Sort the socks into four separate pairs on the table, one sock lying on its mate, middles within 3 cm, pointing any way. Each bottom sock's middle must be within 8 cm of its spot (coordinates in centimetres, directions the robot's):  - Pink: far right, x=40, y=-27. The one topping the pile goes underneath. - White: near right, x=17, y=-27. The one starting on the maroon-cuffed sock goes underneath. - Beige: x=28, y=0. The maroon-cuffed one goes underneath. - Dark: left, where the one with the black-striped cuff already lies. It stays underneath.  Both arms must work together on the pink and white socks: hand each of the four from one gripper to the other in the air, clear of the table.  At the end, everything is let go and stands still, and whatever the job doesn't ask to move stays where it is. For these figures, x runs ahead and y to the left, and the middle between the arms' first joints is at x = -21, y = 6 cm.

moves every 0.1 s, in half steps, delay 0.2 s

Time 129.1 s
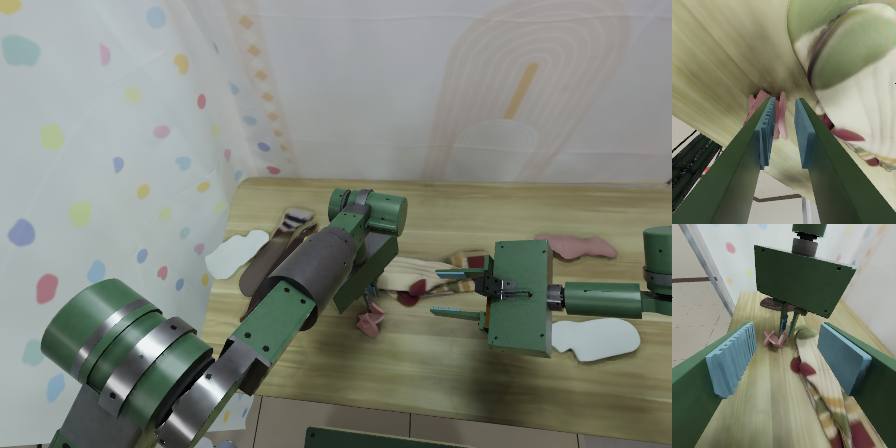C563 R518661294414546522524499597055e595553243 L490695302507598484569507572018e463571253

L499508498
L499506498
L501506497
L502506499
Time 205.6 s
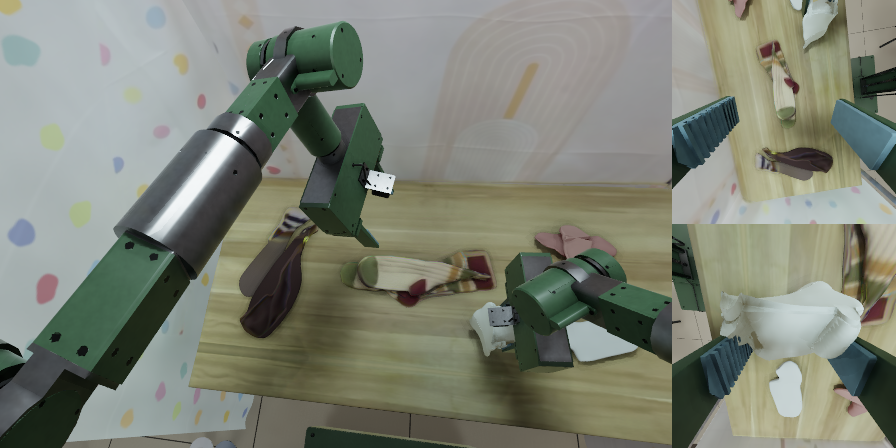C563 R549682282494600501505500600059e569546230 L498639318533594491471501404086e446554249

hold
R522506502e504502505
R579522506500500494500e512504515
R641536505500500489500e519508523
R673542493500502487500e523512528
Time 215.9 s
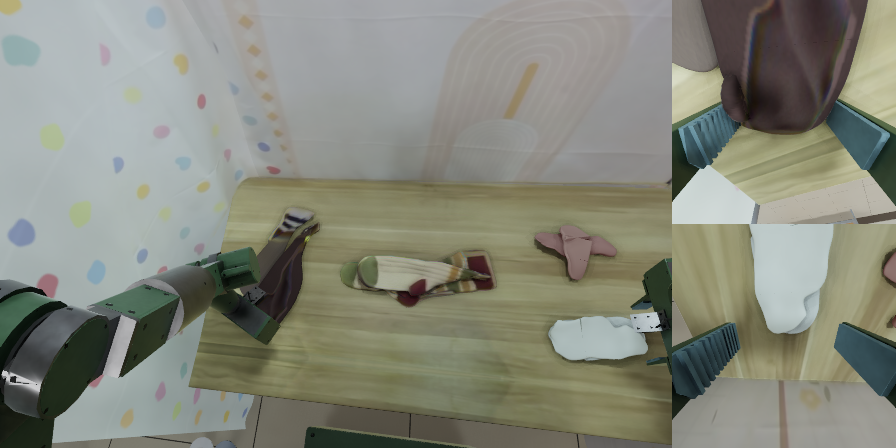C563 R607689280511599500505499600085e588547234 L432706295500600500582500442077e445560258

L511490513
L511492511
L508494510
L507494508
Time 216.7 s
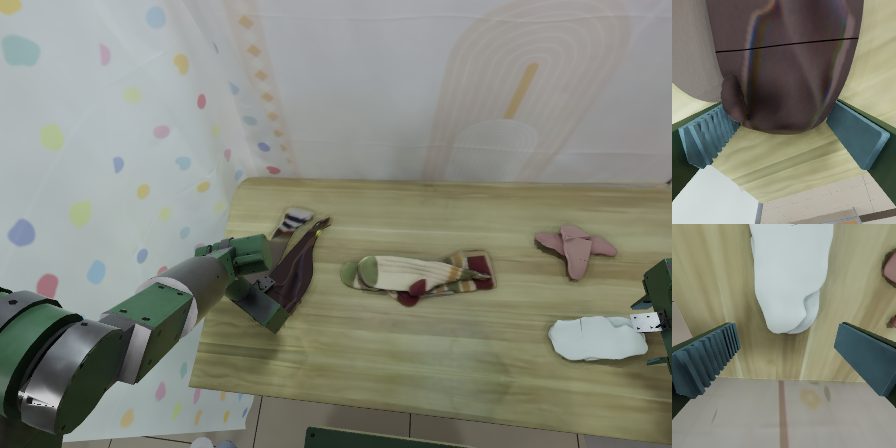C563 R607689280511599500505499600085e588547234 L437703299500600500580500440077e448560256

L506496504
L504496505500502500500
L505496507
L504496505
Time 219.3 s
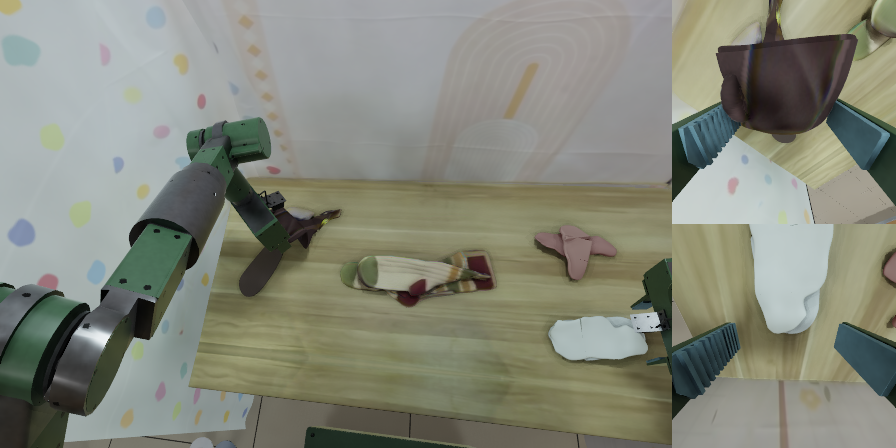C563 R607689280511599500505499600085e588547234 L447672336507600505555500416077e447562259

L500480513500506500500e497502503
hold
hold
hold
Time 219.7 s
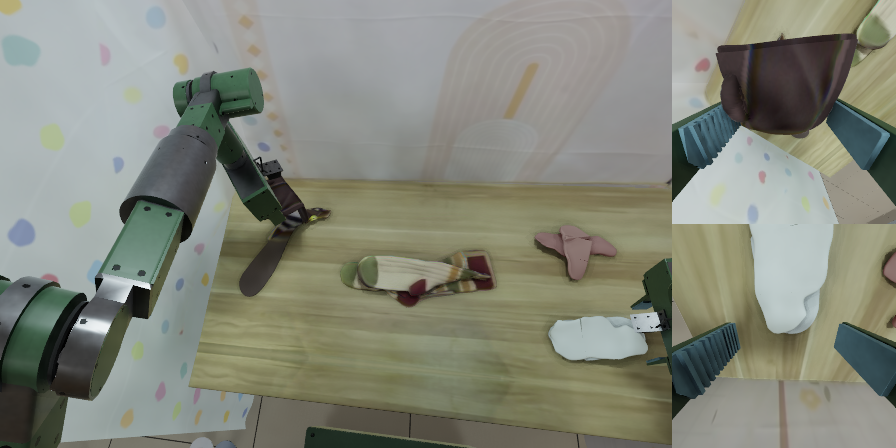C563 R607689280511599500505499600085e588547234 L446665341507600505549501413077e446563260

hold
L488518496e497500503
L458566484e490506514
L421620461497500503500e483512528
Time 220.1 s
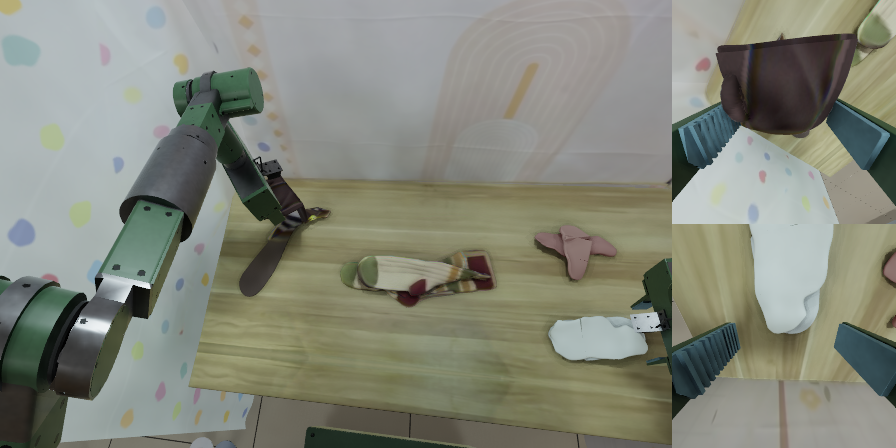C563 R607689280511599500505499600085e588547234 L446666341507600506549501413077e446563262

L395648433496498506500e477518536
L390646411495498508500e475520537
L402618411493500511500e480518531
L437572436495500508500e486512520
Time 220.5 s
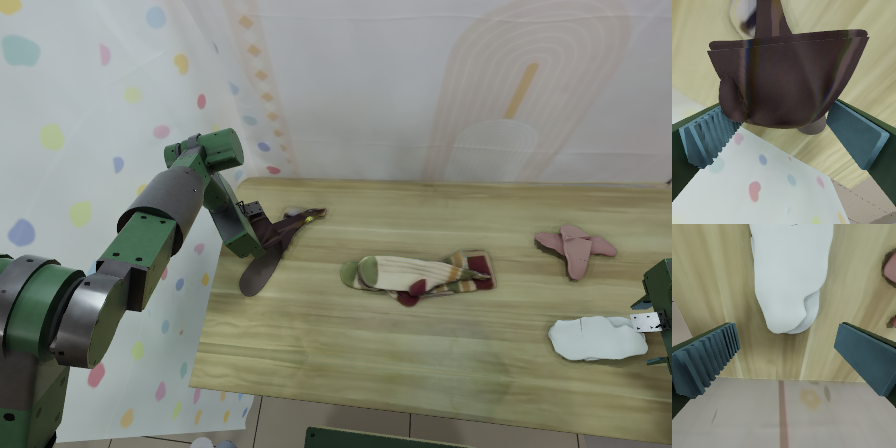C563 R607689280511599500505499600085e588547234 L426694329503600503548501413077e443566266

L475526473e495504508
L496504495
hold
hold
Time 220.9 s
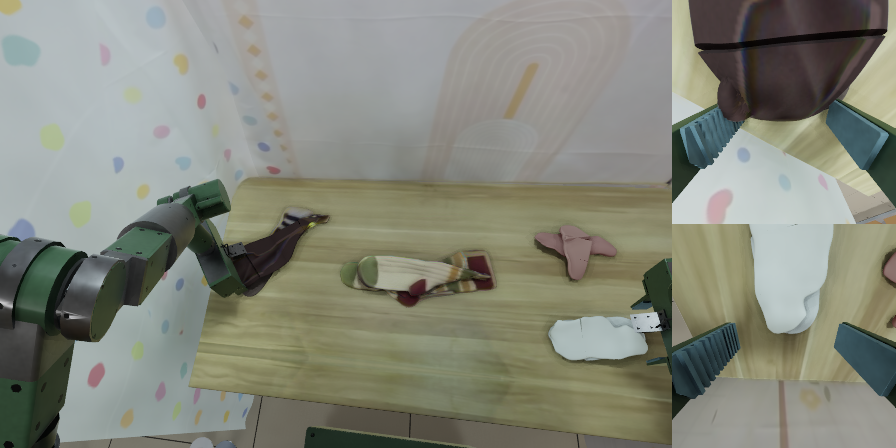C563 R607689280511599500505499600085e588547234 L418703320499600500549500413076e440568270

hold
L500500500500500500514
L500500500500500500510
hold
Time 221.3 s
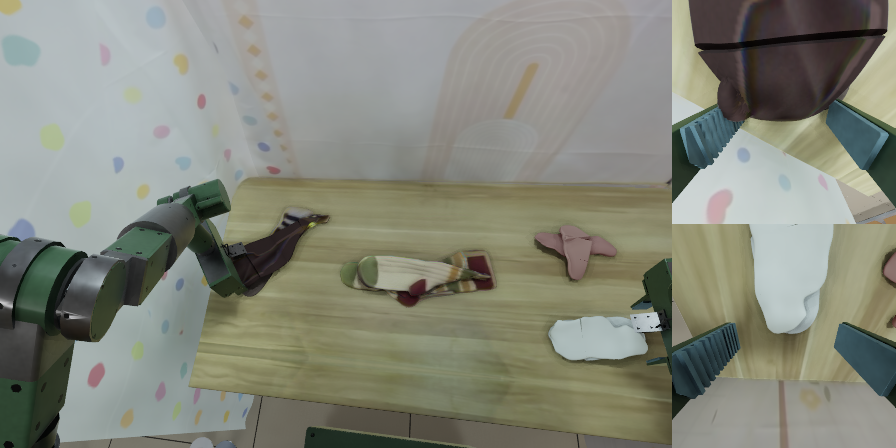C563 R607689280511599500505499600085e588547234 L418703320499600500549500413081e440568270

hold
hold
hold
L500488500
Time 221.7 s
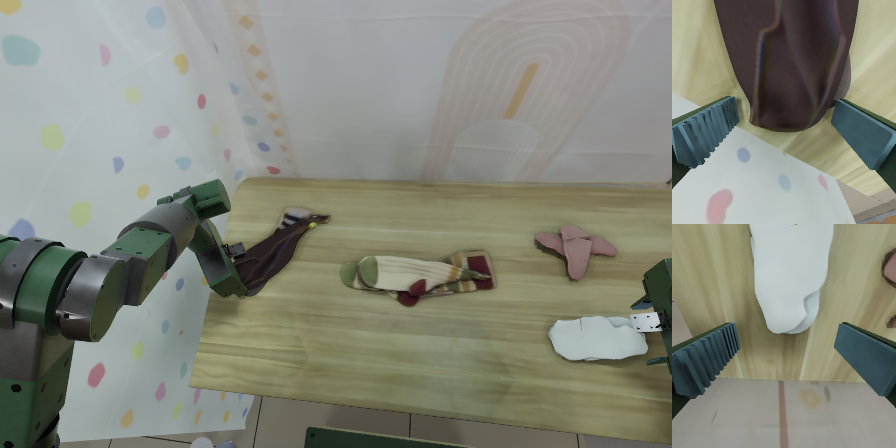C563 R607689280511599500505499600085e588547234 L418703320499600500549500413086e440567270

L500476500
L500470500
L500470500
L501470502
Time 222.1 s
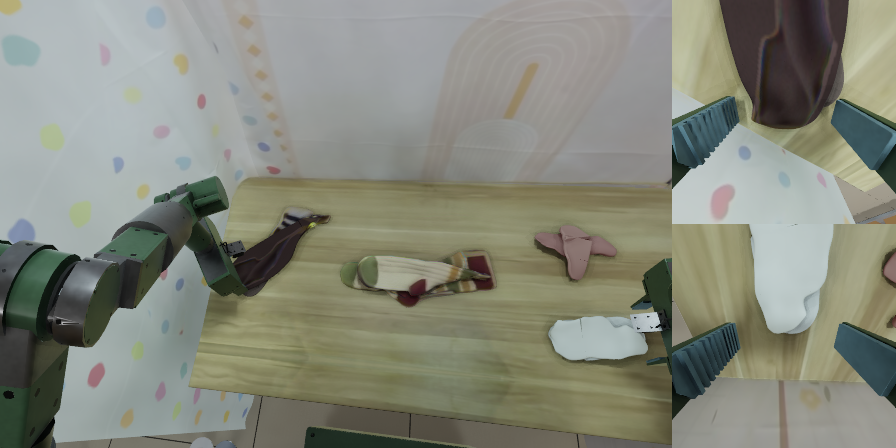C563 R607689280511599500505499600085e588547234 L418700320500600500549500413086e440566268

L500472500
L500476500
L500486500
L500496500
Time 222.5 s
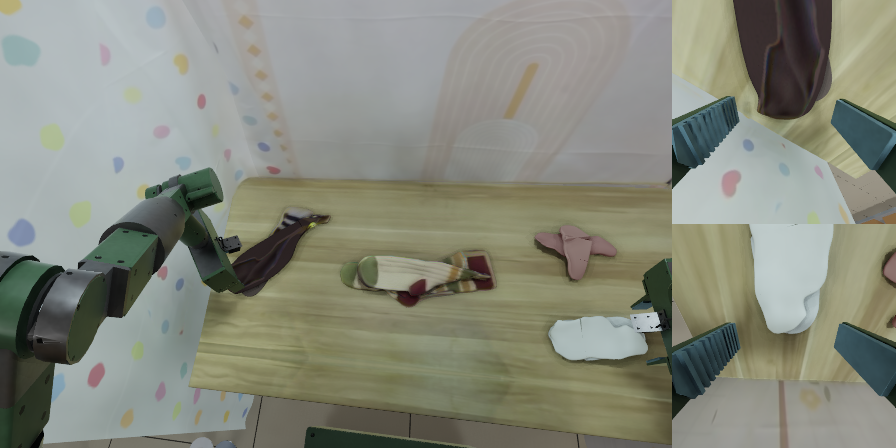C563 R607689280511599500505499600085e588547234 L418694320500600500549500413086e440563265

hold
hold
L515464511502500495500e494482483
L549380533509502484500e490450444
L571312540513506478500e488430412
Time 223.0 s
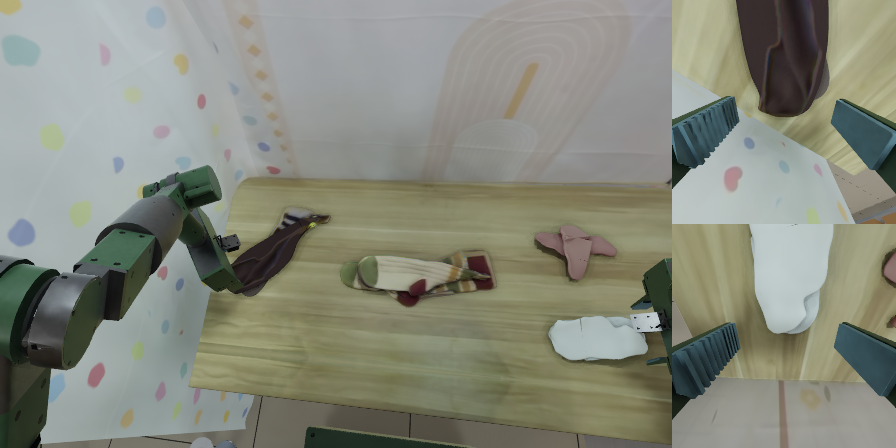C563 R607689280511599500505499600085e588547234 L419691321501600500549500413086e440560261

L557336526511506483500e490444423
L524424508506502493500e495474463
L504486500
hold
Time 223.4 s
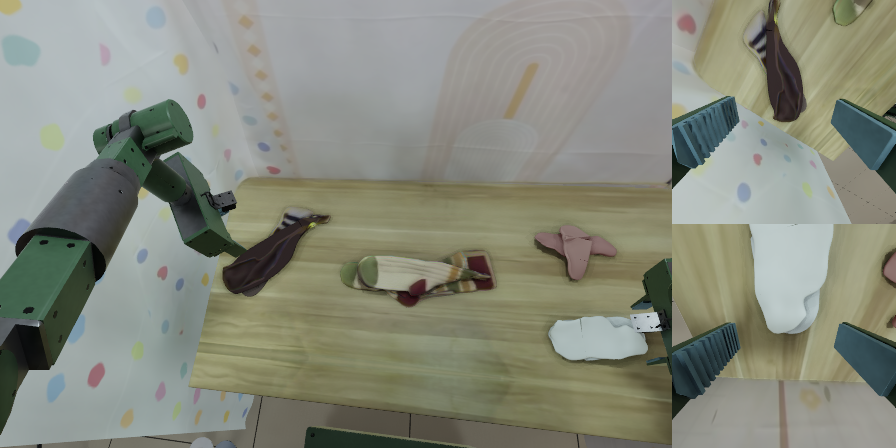C563 R607689280511599500505499600085e588546234 L430662327512599508546501411086e439551251

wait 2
R498488501
R496476500
R494472500
R494472502
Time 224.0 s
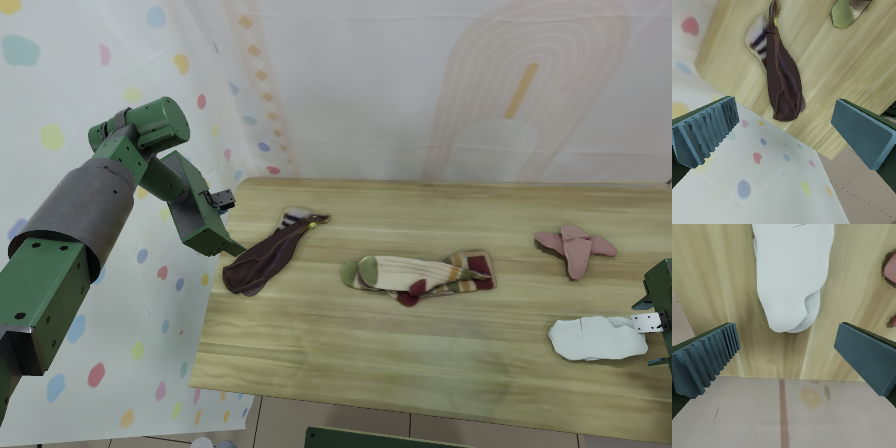C563 R606686280511599500504500600085e588546233 L430662327512599508546501411086e439551250

R494472502
R494472502
R494472502
R496480501
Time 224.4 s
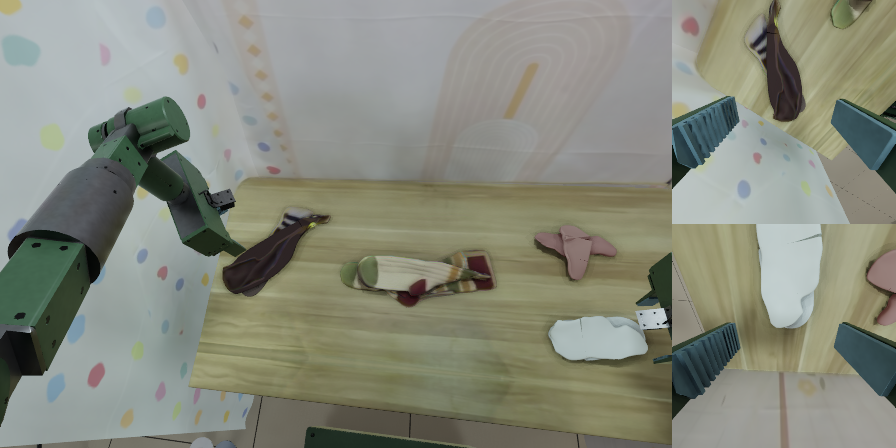C563 R605681280512599500504500600085e588543228 L430662327512599508546501411086e438551250

R496478501
R496474500
R494472500
R494472502
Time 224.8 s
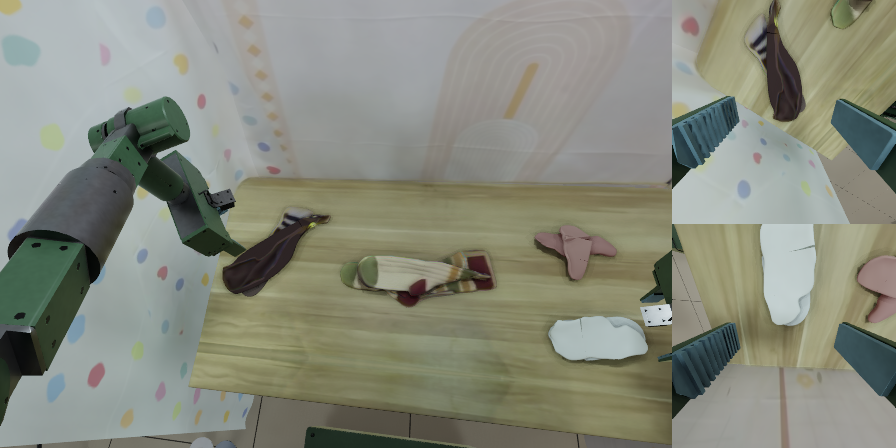C563 R604676280512599500504500600085e588541225 L430662327512599508546501411086e438551250

R494472502
R496472500
R494470500
R496478501
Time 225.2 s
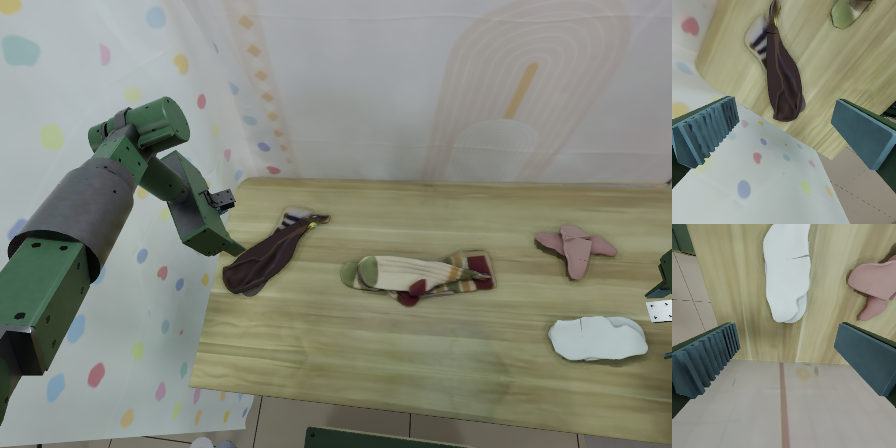C563 R603670280512599500504500600085e588540221 L430662327512599508546501411086e438551250

R499492503
hold
hold
hold
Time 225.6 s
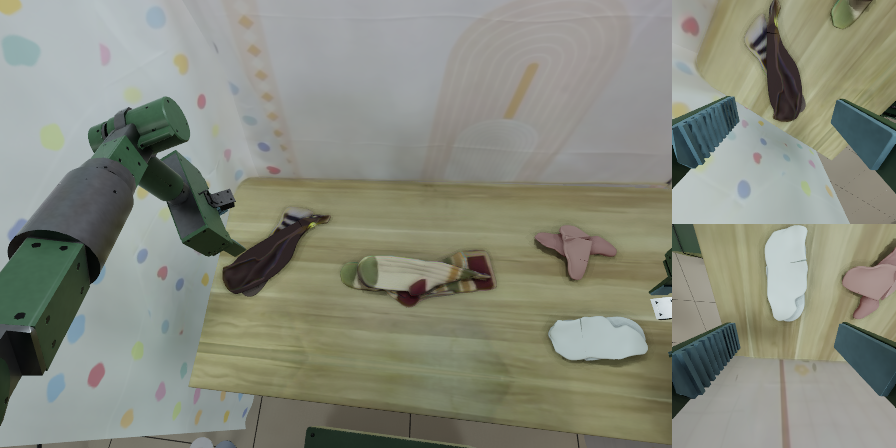C563 R603667280512599500504499600085e587539219 L430662327512599508546501411086e438551250

hold
hold
hold
hold
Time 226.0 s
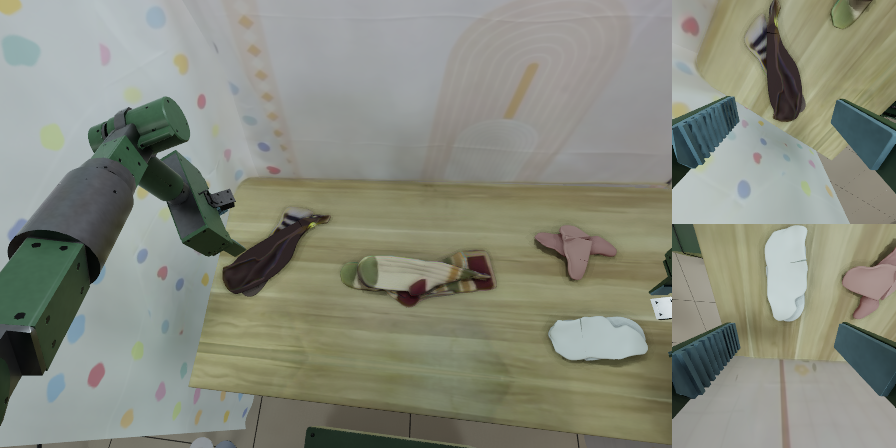C563 R603667280512599500504499600085e587539219 L430662327512599508546501411086e438551250

hold
hold
hold
hold
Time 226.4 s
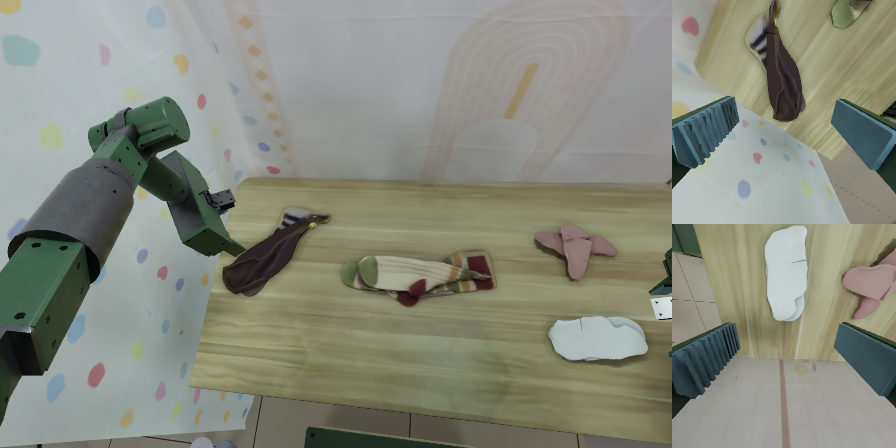C563 R603667280512599500504499600085e587539219 L430662327512599508546501411086e438551250

hold
hold
hold
hold
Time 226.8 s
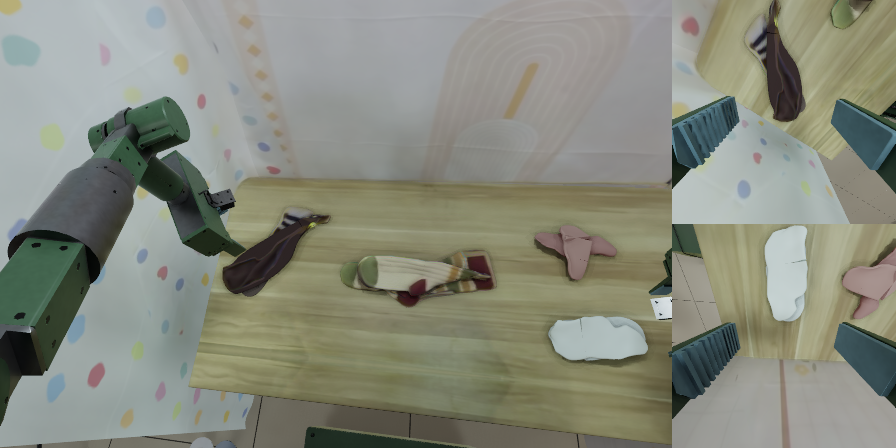C563 R603667280512599500504499600085e587539219 L430662327512599508546501411086e438551250

done
